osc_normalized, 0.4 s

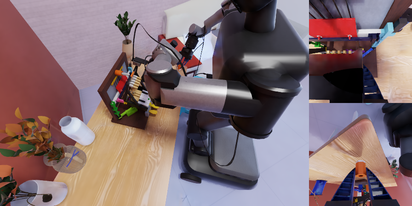R 212 -455 56, 27 42 -87, -84 54 0, 27. L 434 -83 202, 56 -1 -83, -2 -100 0, 10. Camera 220 458 796, 13 -55 -83, -97 -22 -1

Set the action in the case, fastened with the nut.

[0.000, 0.000, 0.000, 0.000, 0.000, 0.000, 1.00, 0.012, -0.006, 0.017, 0.000, -0.007, 0.002, 0.51]
